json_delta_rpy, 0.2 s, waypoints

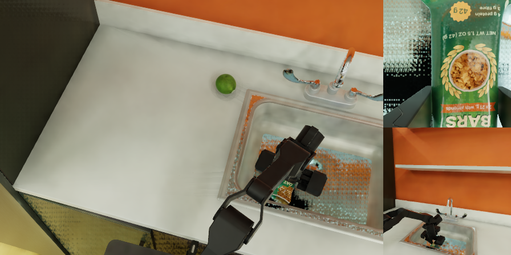R 535 -210 28, 26 -10 -96, -18 -98 6, 38. Camera -63 -103 1200, 49 15 -86, 30 -95 0

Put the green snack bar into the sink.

{"arm": {"position": {"x": 0.4, "y": -0.6, "z": -5.4}, "rotation": {"roll": -0.1, "pitch": -0.1, "yaw": 0.2}, "grip": 0.38}}
